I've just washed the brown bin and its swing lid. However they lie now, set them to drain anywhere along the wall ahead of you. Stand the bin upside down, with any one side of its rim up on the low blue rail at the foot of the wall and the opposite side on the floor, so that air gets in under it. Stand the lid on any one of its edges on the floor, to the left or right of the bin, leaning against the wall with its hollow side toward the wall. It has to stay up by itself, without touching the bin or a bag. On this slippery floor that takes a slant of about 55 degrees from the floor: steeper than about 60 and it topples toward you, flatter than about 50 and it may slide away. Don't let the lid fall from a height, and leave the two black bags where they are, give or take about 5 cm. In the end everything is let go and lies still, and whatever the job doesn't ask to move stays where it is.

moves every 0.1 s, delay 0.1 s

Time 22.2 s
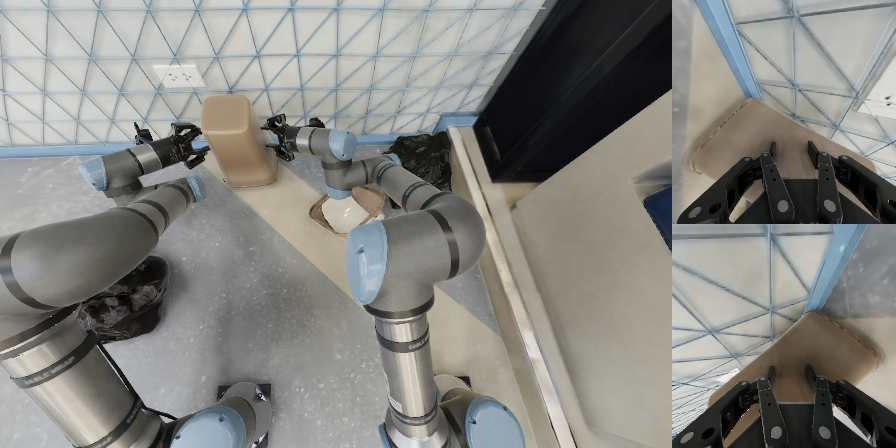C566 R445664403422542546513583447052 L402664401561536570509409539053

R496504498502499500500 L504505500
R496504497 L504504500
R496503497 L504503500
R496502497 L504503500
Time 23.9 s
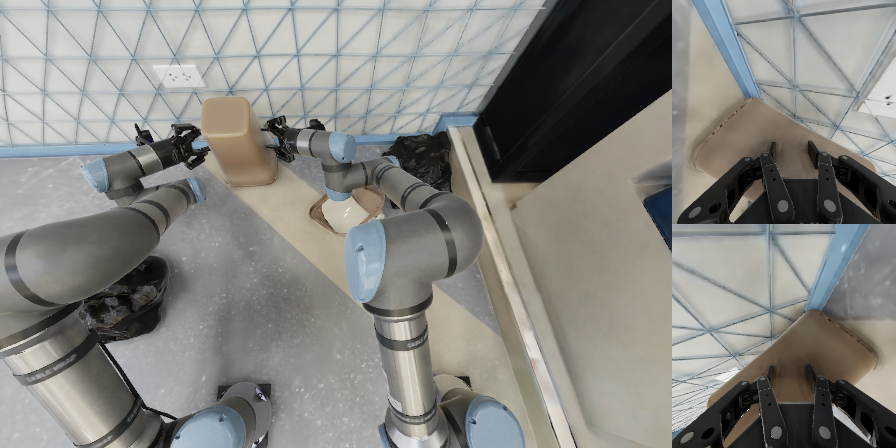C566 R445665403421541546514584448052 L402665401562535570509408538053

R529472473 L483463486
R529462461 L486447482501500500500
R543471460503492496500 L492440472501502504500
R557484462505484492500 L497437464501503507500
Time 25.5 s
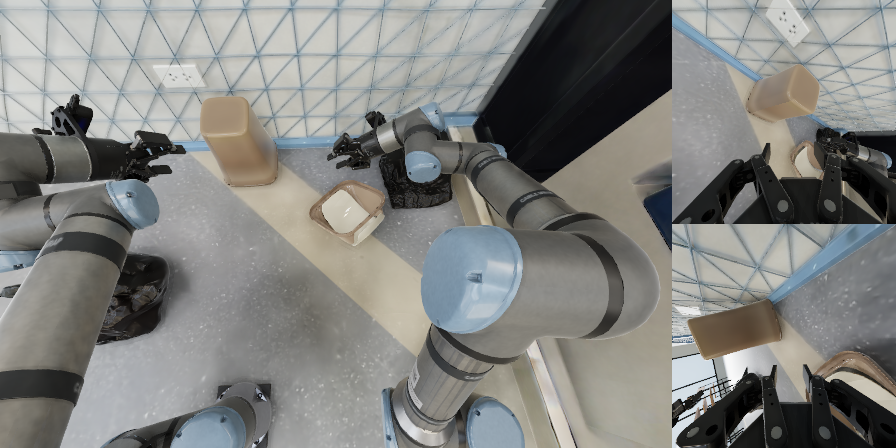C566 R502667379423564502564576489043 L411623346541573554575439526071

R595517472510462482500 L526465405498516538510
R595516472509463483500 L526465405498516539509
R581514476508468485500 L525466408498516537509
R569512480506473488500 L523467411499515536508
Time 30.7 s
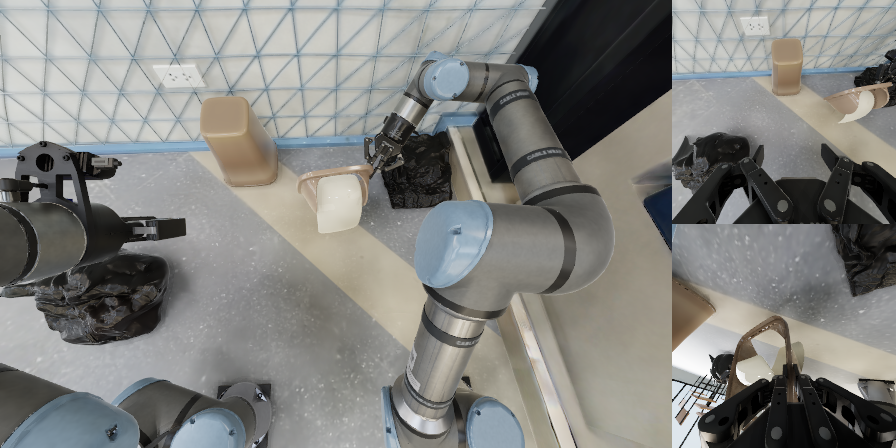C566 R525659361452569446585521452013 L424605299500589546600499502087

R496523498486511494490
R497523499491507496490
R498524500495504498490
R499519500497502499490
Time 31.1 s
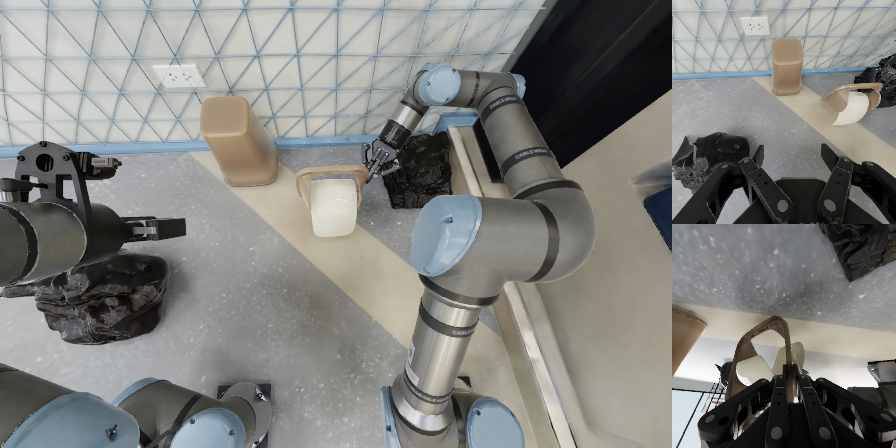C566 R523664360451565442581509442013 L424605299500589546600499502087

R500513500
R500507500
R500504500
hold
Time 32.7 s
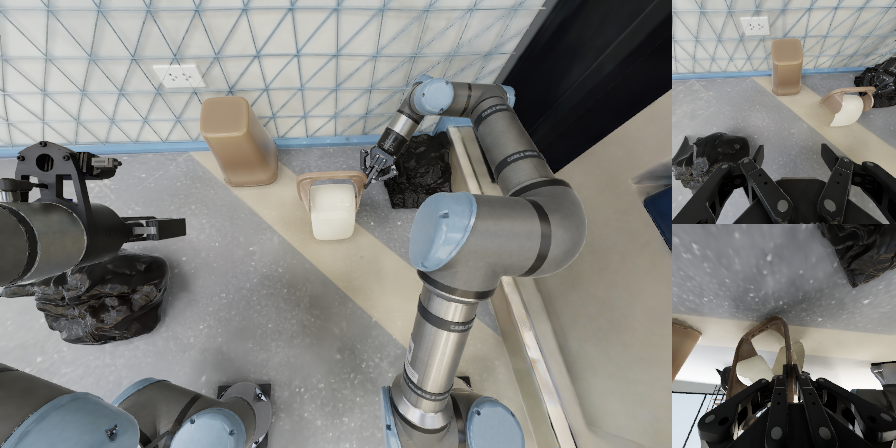C566 R523671361451564441580507440013 L424605299500589546600499502087

R499509499
R500505499
R500503500
hold
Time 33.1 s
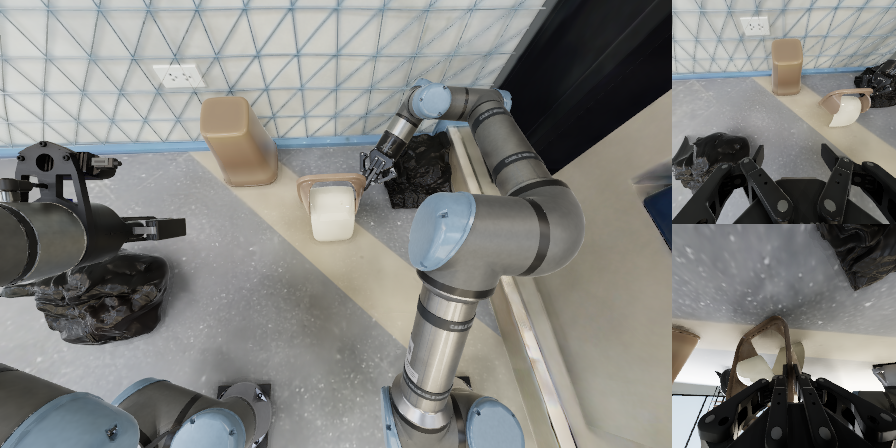C566 R523674360451564441579506440013 L424605299500589546600499502087

hold
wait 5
R500500500499500500514
R500499500499500500514
R502497502499500500522
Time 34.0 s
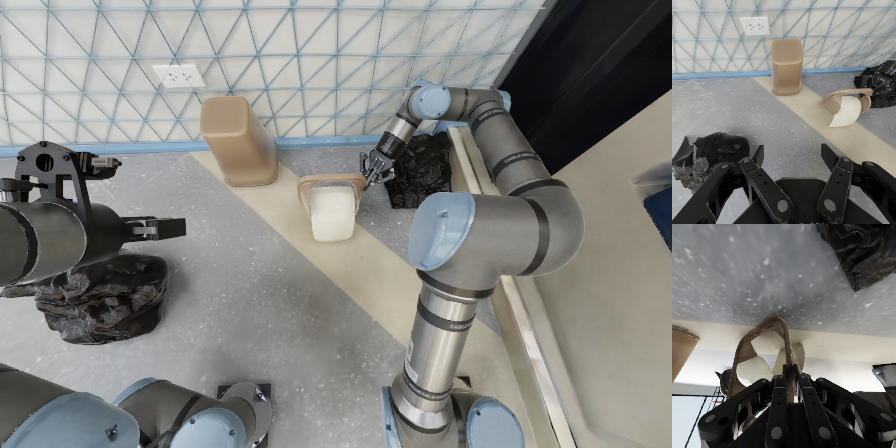C566 R523674360451564441579505440013 L424605299500589546600499502087

R504493505500500500522
R509486512500500500522
R514480518500500500511
R520473524500500500506
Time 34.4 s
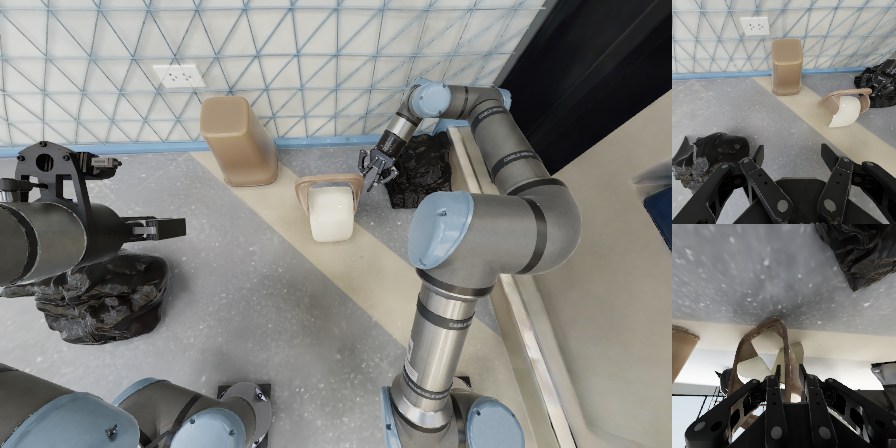C566 R524673361451564441580505440033 L424605299500589546600499502087

R524467529
R511461515499513501500
R496457500497526501500
R482454485496538502500
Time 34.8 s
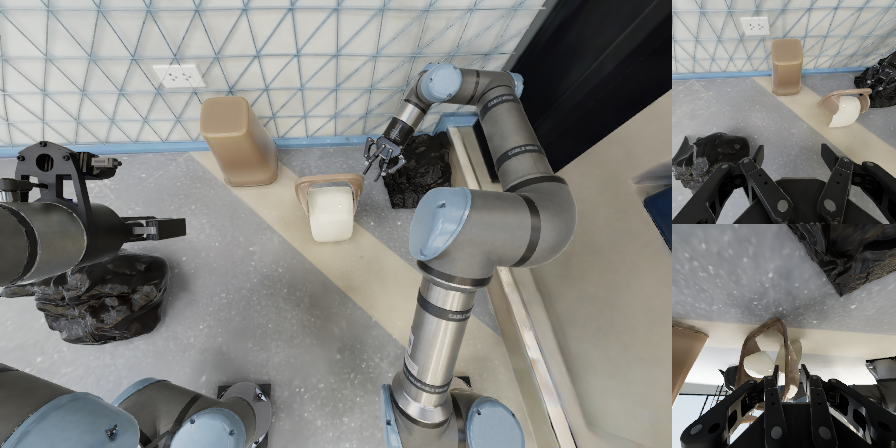C566 R528666367449563441578504438038 L424605299500589546600499502087

R472450475495546502500
R467450470494549502500
R465451467494551502500
R465455466494551503500
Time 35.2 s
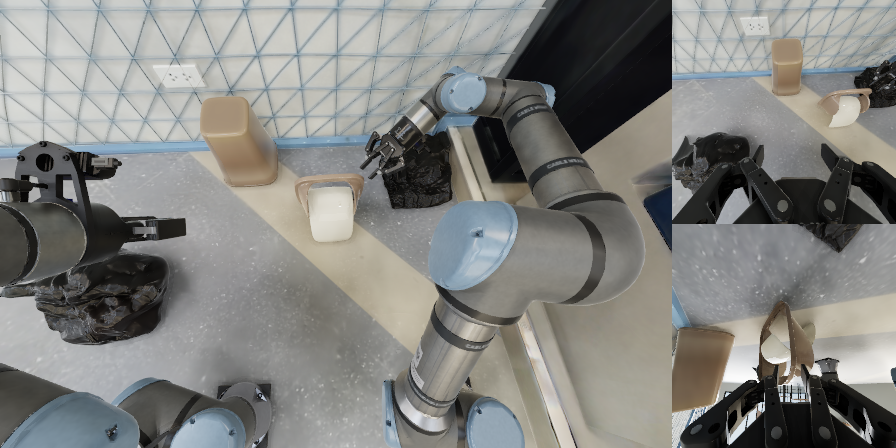C566 R522655362431561460552502414038 L424605299500589546600499502087

R465459465494551503500
R467466467494549503500
R469472468495547503500
R472479470495543503500
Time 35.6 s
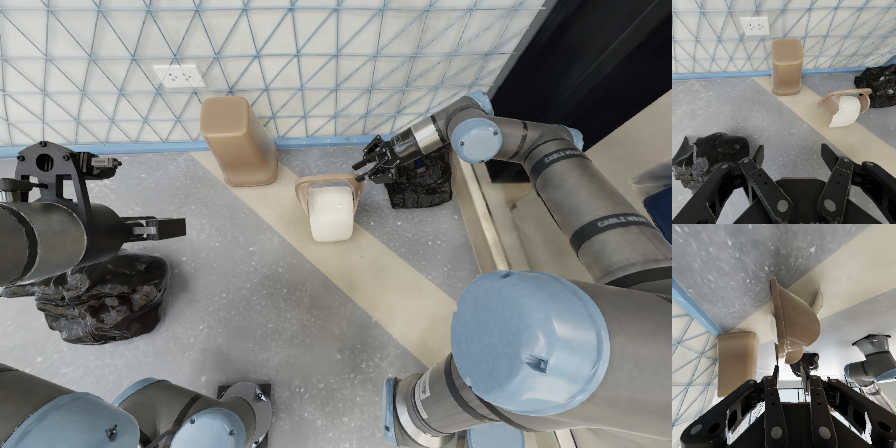C566 R514646355420559489511498401038 L424605299500589546600499502087

R474484471496540503500
R474489472496538503500
R475493473496536503500
R475497473496536503500
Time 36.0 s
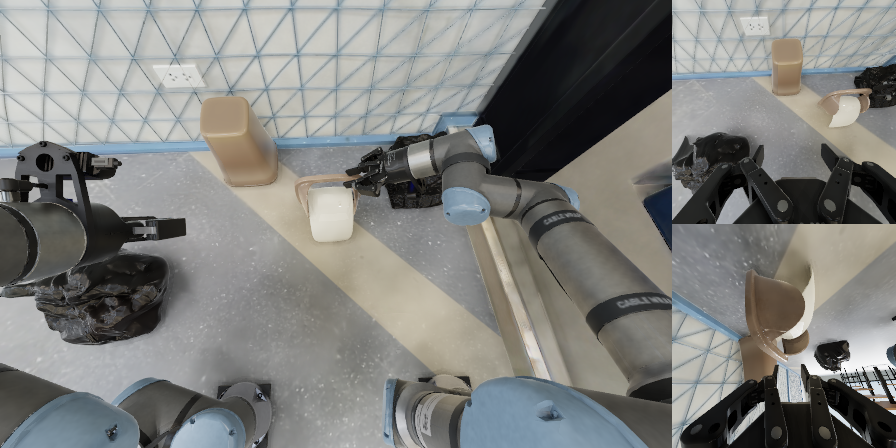C566 R507643348420558515477493403038 L424605299500589546600499502087

R475500474496536503500
R475505473496538503500
R474509472496540503500
R473513470496543503500
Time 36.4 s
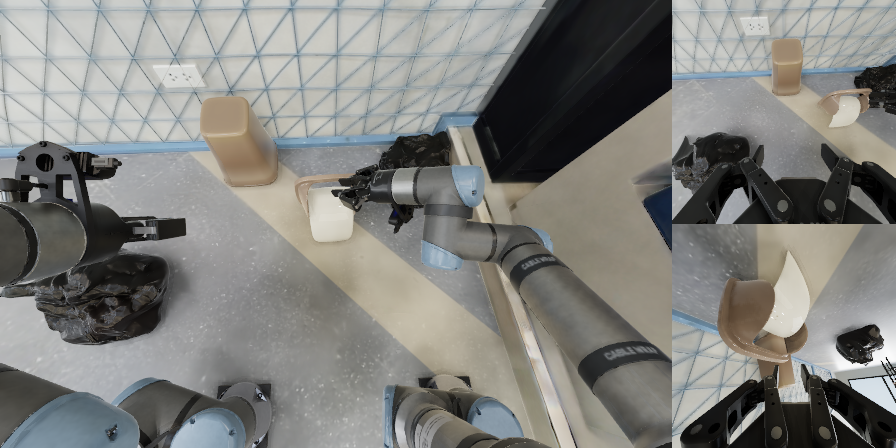C566 R501644342427558536449489415038 L424605299500589546600499502087

R472516469496546503500
R471518468496547503500
R471519467496548503500
R475518470497543503500
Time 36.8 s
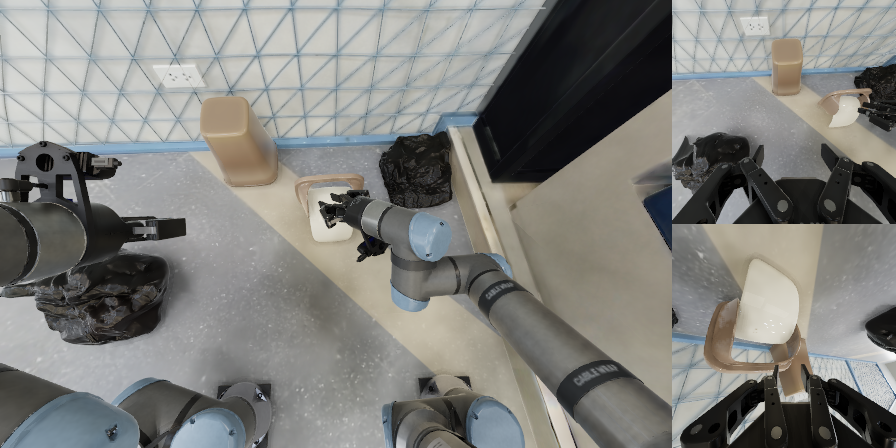C566 R494649335445560558421486440038 L424605299500589546600499502087

R478515474497537503500
R485509481499526503500
R491505488499516502500
R495501494500509501500
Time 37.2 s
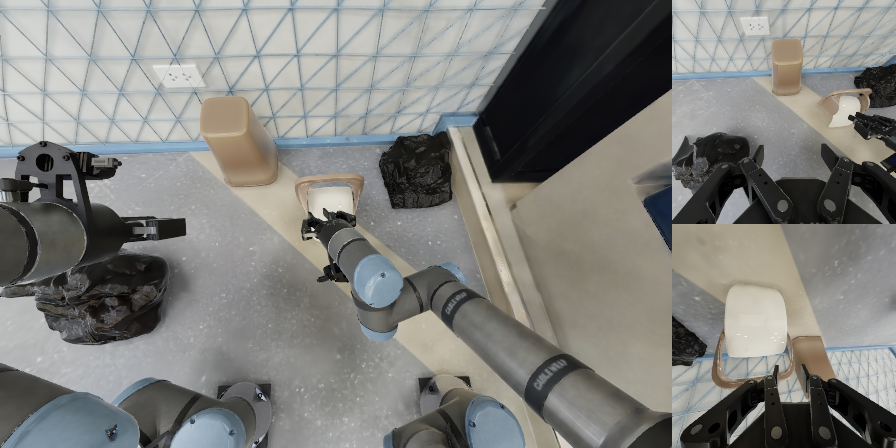C566 R489653328464561571407482468038 L424605299500589546600499502087

R498499497500504501500
R499499499
hold
hold
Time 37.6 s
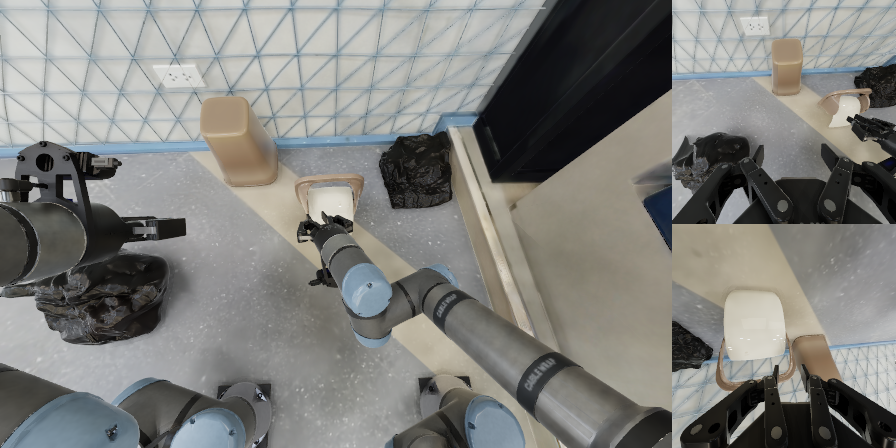C566 R488654327467561572405482473038 L424605299500589546600499502087

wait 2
R494510508501500499500
R487522516
R483530523501499498495
R481535527500499499495
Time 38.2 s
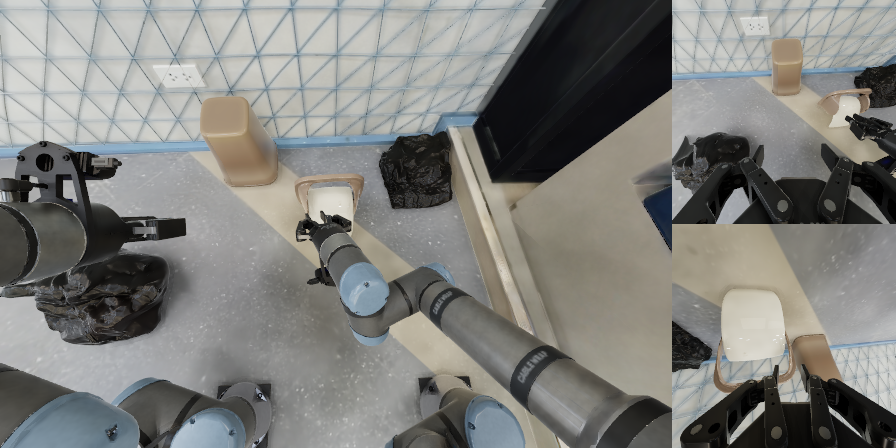C566 R487655329468561573405482473038 L424605299500589546600499502087

R482533528500499499492
R484531528500500499492
R487524524500500499483
R490519520500500500485
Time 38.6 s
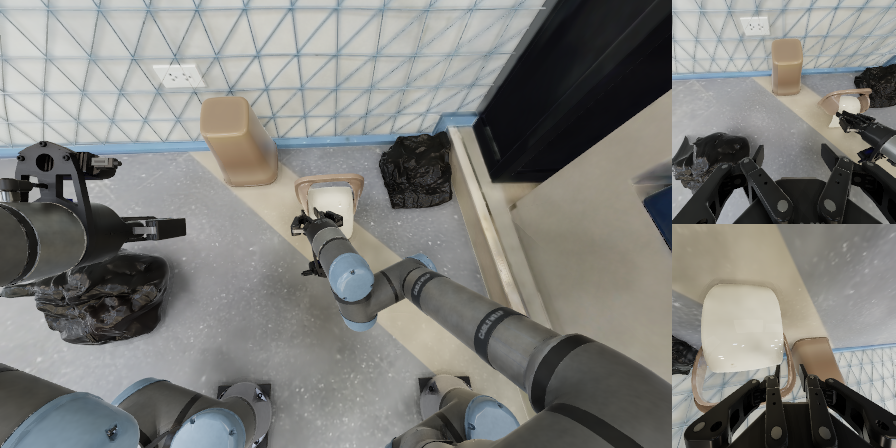C566 R482663335468561573405483473032 L424605299500589546600499502087

R493513514500500500483
R496509510500500500484
R497506506500500500478
R499504503500500500482
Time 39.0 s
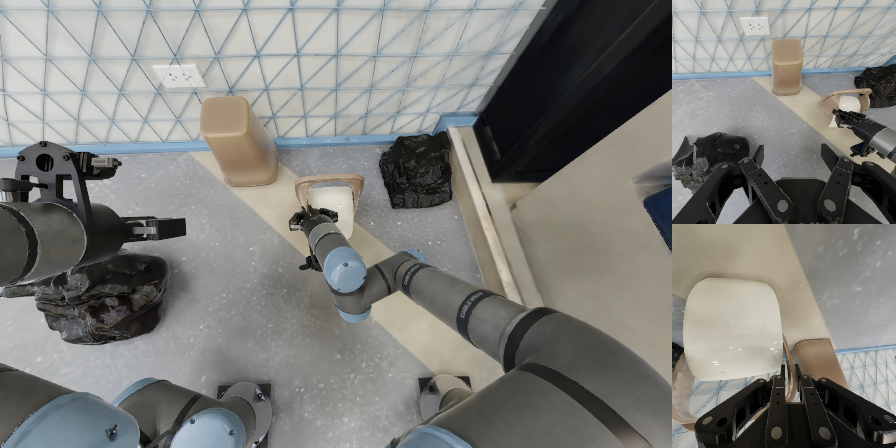C566 R480667339468561573405483473016 L424605299500589546600499502087

R500503500500500500485
R500502499500500500486
R500502498500500500490
R500502498500500500490
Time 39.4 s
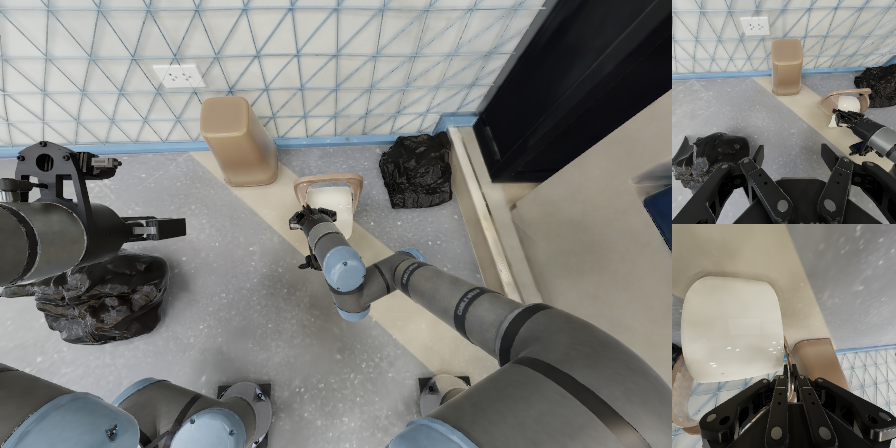C566 R480667340468560573405483473010 L424605299500589546600499502087

R500502498499500500490
R500502499
R501502499
R501502499
R501502499
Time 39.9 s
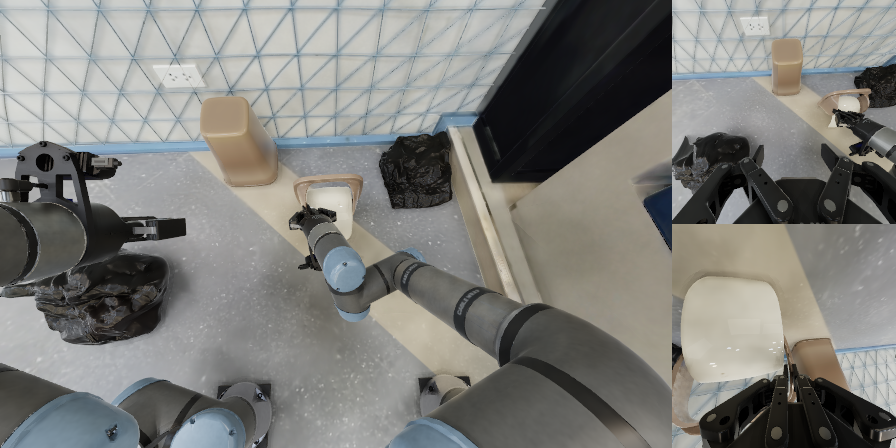C566 R480667340468560573405483473010 L424605299500589546600499502087

R501502499
hold
R501486501
R501470503
R501463519493500499490
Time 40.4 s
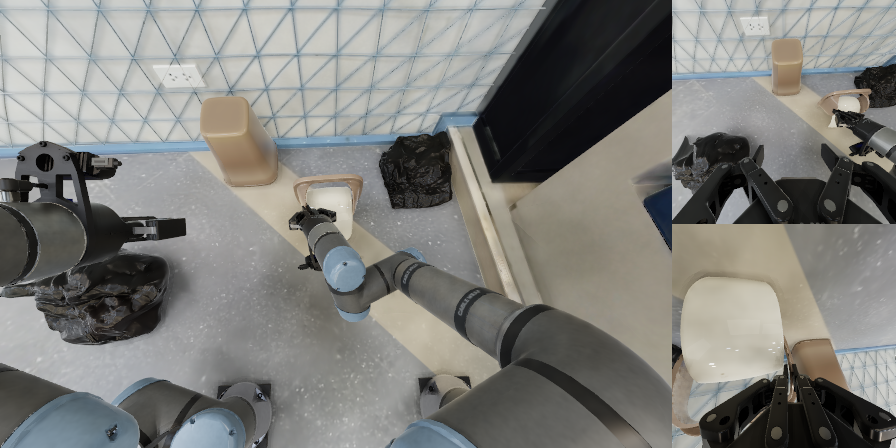C566 R480667339468561573405483472010 L424605299500589546600499502087

R501460536488500499490
R502468556480500499490
R503476571475500498490
R504483582471501498490
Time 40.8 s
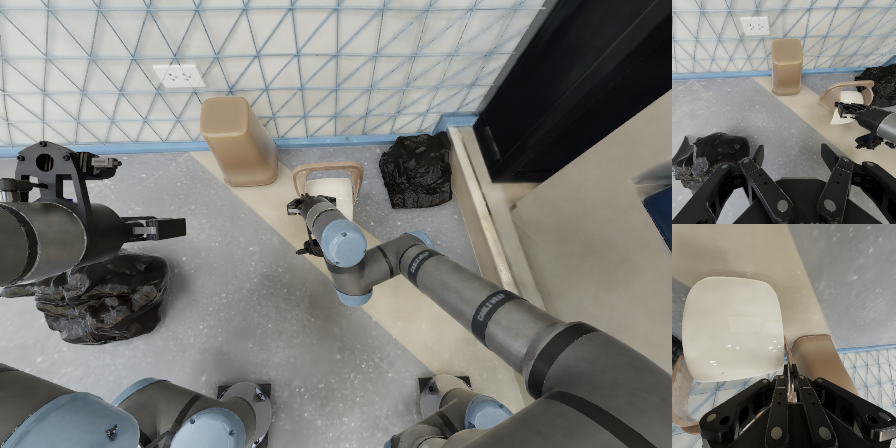C566 R480659347468568566405481474010 L424605299500589546600499502087

R505488589468501498490
R505491592467501498490
R505491593467501498490
R505491592468501498490
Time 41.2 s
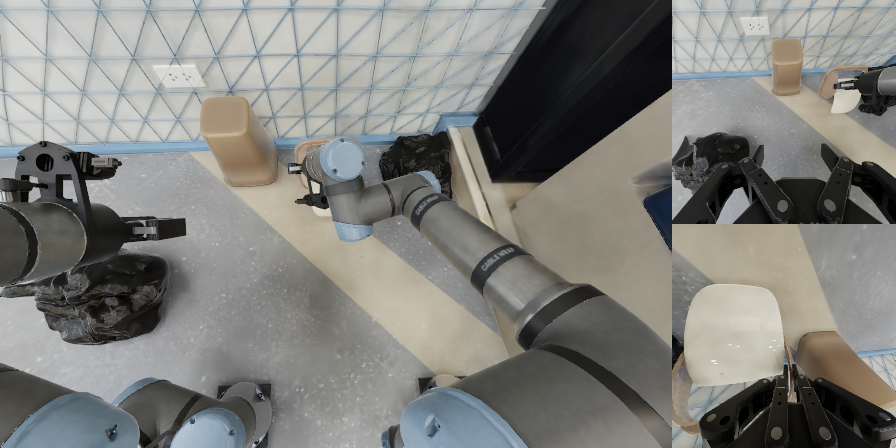C566 R480656365470581550405477479010 L424605299500589546600499502087

R505490590470501498490
R504494583474500499490
R503498576478500499490
R502506562484500499490
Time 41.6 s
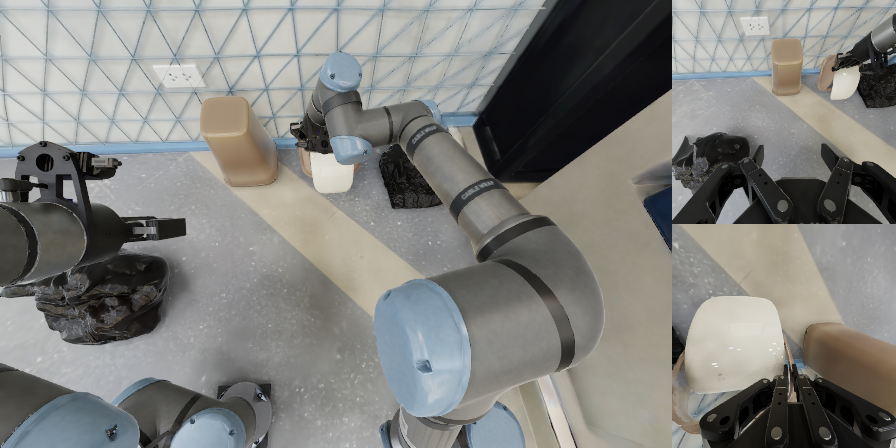C566 R481654390472593525404474487010 L424605299500589546600499502087

R502511550490500500490
R502511534494500500490
R501509521497500500490
R501505512
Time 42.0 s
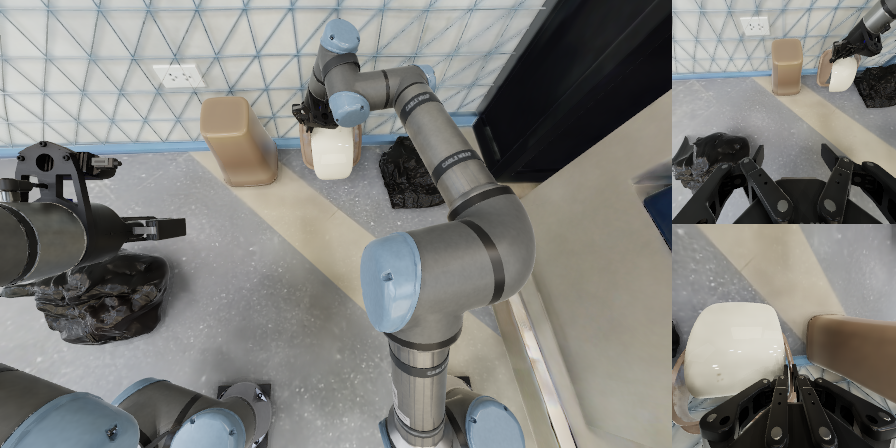C566 R481656403472595515404473490010 L424605299500589546600499502087

R501503506
R501501503
R502501502
R502500501
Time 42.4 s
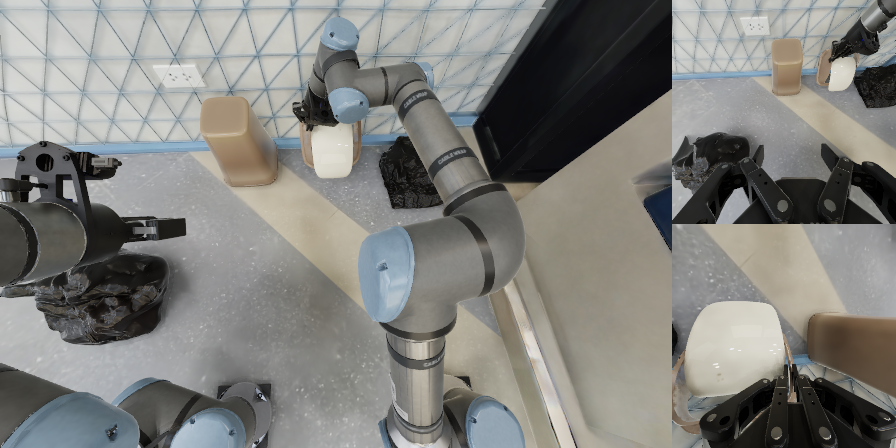C566 R481657405472595514404473490010 L424605299500589546600499502087

hold
hold
hold
hold
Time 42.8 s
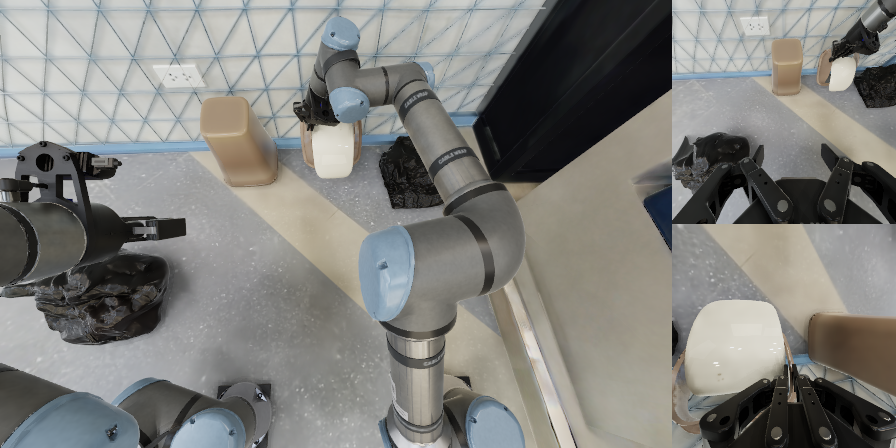C566 R481657405472595514404473490010 L424605299500589546600499502087

hold
hold
hold
hold
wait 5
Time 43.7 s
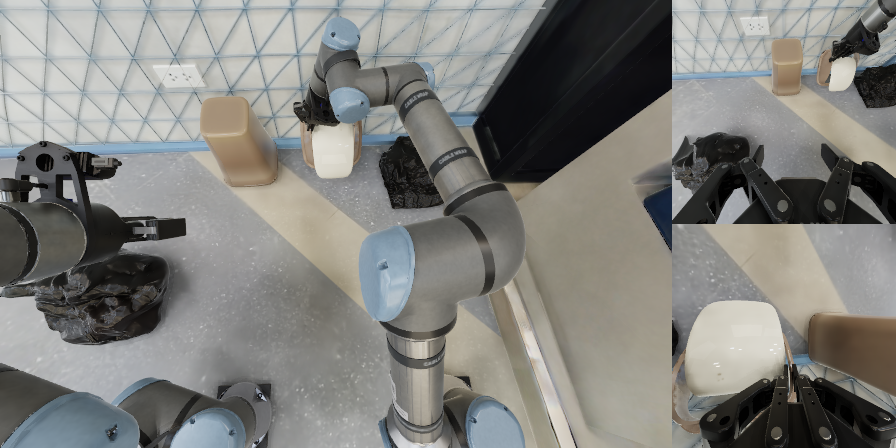C566 R481657405472595514404473490010 L424605299500589546600499502087

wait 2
R500506508
R500511516500501501490
R500515521
R501519523
R501517520
R501515516
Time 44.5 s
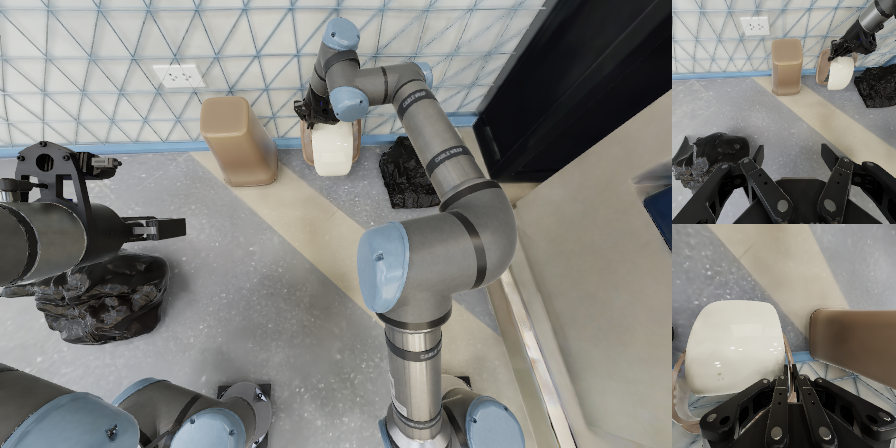C566 R481659409471595515404473490010 L424605299500589546600499502087

R501511511
R501508507
R501506504
R501505502
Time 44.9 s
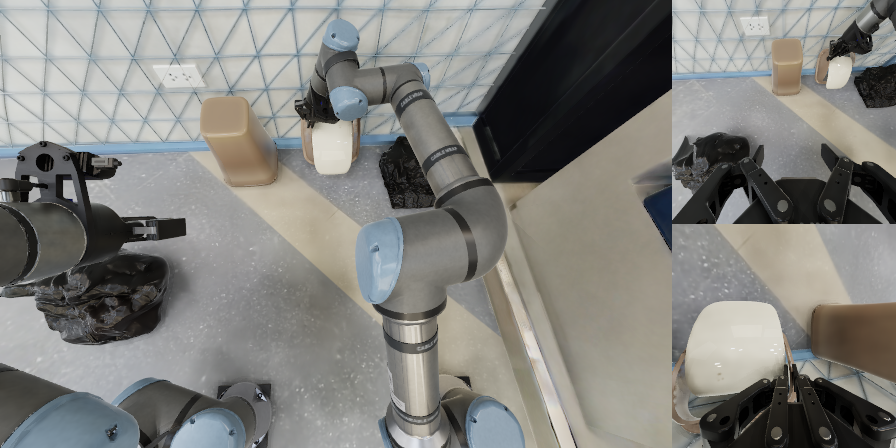C566 R481661412471595515404472491010 L424605299500589546600499502087

R501504501
R501504501
R502504501
R502504500
R502503500
R502503500
R501503500
R501503500
R501503500500501500514
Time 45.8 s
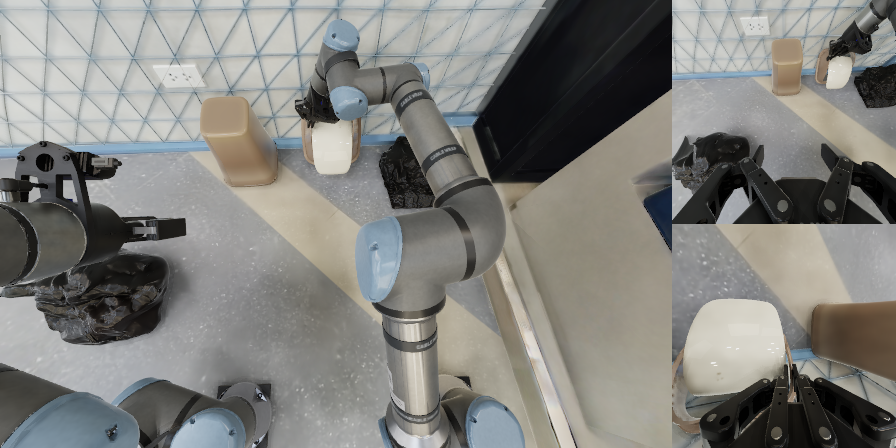C566 R481661413471595515404472491009 L424605299500589546600499502087

R501502499
R501502499500501500513
R502502499500500500513
R504493498500500500510
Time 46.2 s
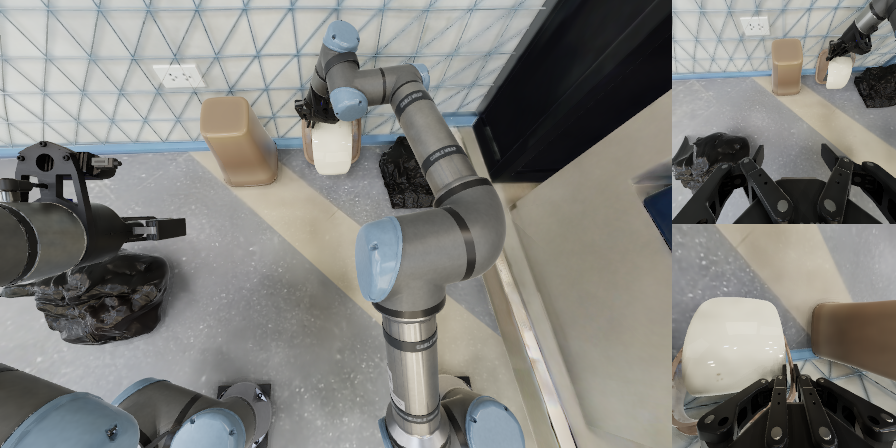C566 R481662413471595515404472491019 L424605299500589546600499502087

R505484497
R507475496
R509468495
R509463493
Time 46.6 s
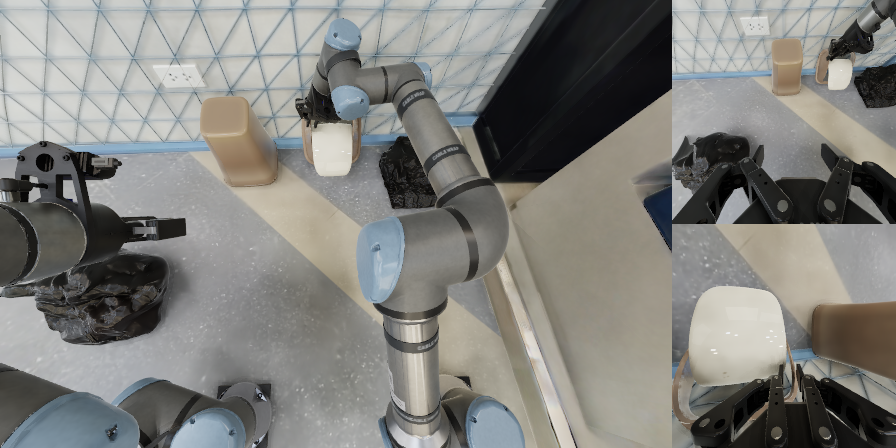C566 R482660412471595515404472491023 L424605299500589546600499502087

R510460491
R509457484
R508455478
R507452469
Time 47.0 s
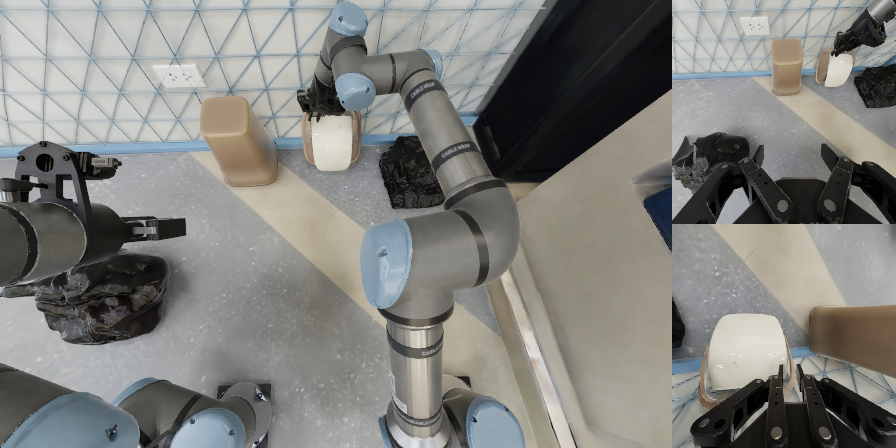C566 R485651410471595515404472491024 L424605299500589546600499502087

R506451462
R505447454500500500521
R504444449500500500521
R503443445500500500540
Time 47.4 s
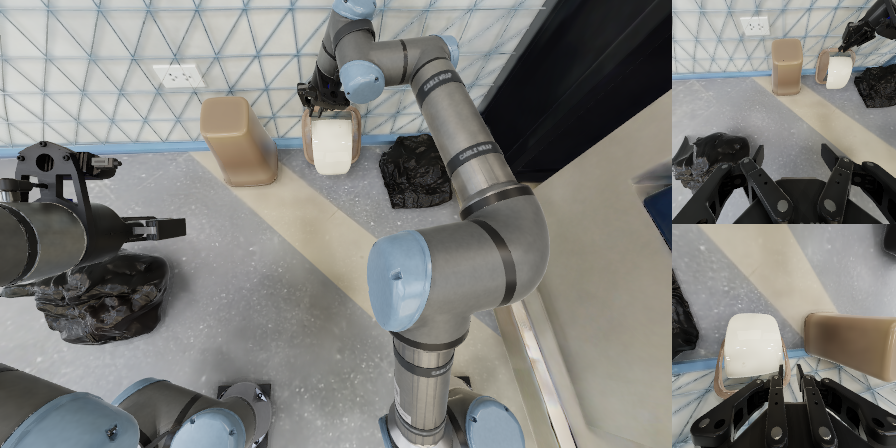C566 R486639402471595515404472491024 L424605299500589546600499502087

R502443443500500500540
R502450449500500500540
R501457456500500500540
R501469469500500500532
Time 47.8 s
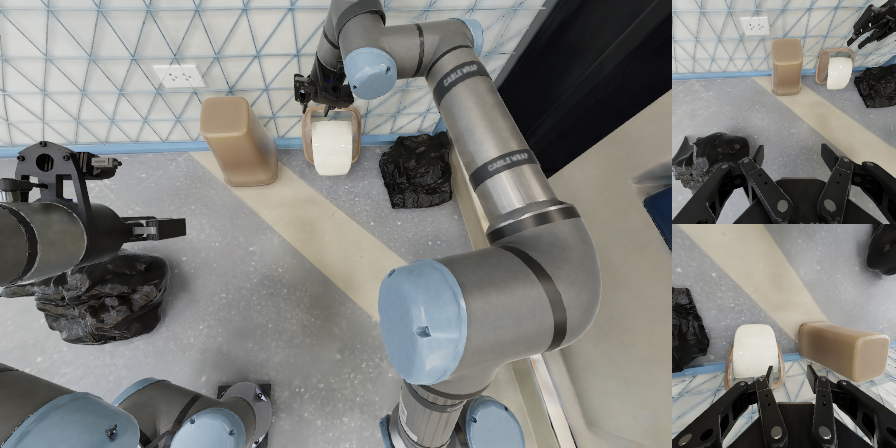C566 R487626389471595515404472491060 L424605299500589546600499502087

R500480480500500500524
R500488488500500500516
R499494493500500500506
R499497496
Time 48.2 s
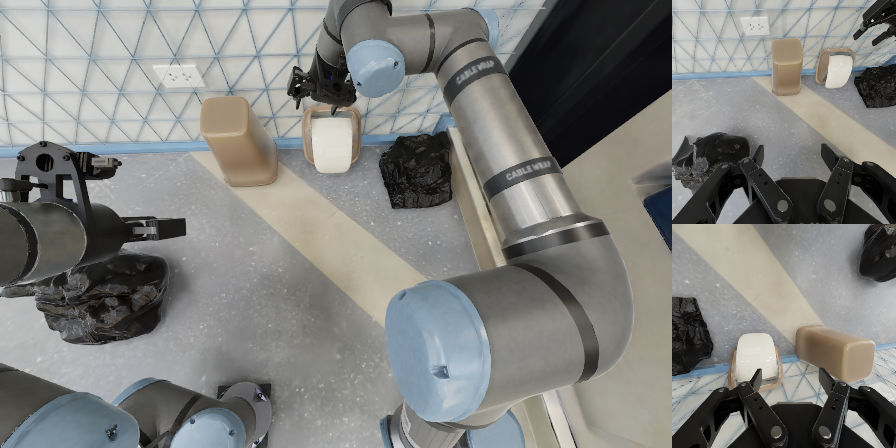C566 R487621384471594515404472491086 L424605299500589546600499502087

R499498497
hold
hold
hold
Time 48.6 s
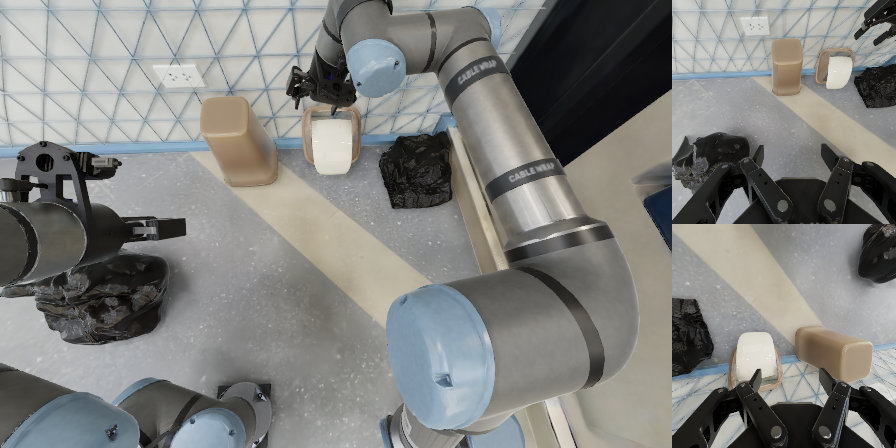C566 R487620383471594515404472491087 L424605299500589546600499502087

hold
hold
hold
hold
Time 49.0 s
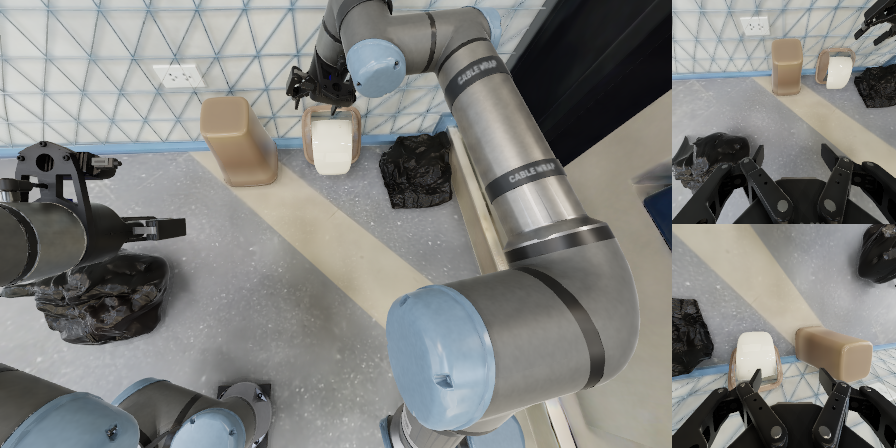C566 R487620383471595515404472491087 L424605299500589546600499502087

hold
hold
hold
hold
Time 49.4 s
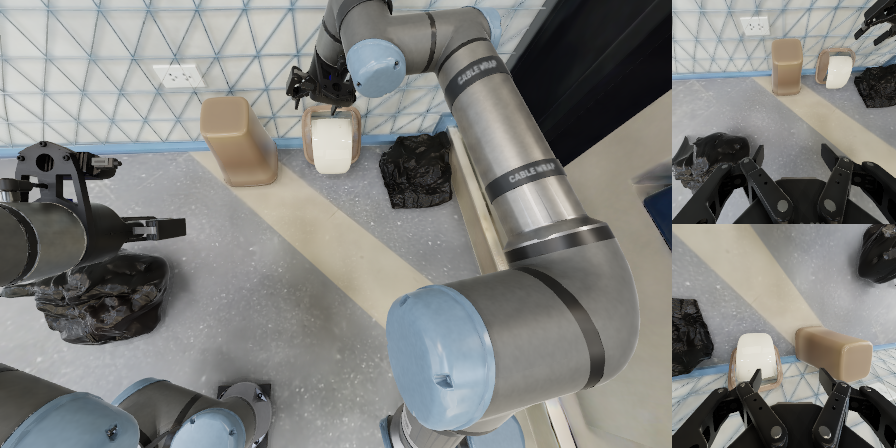C566 R487620383471594515404472491087 L424605299500589546600499502087

hold
hold
hold
hold
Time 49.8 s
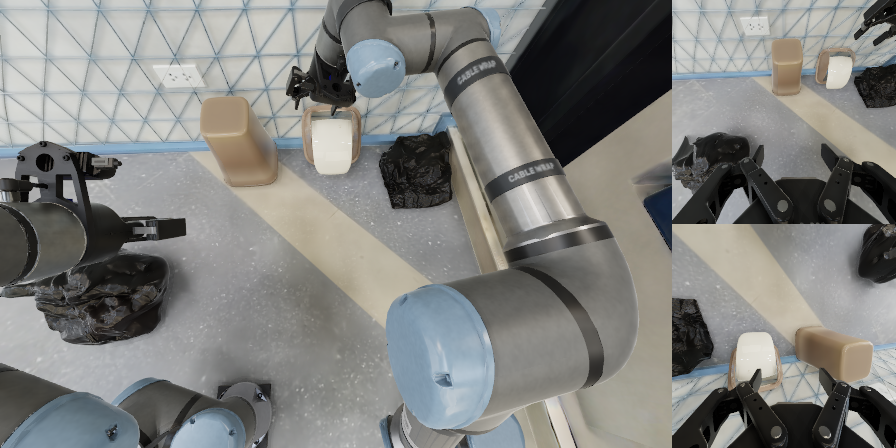C566 R487620383471595515404472491087 L424605299500589546600499502087

hold
hold
hold
hold
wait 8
done
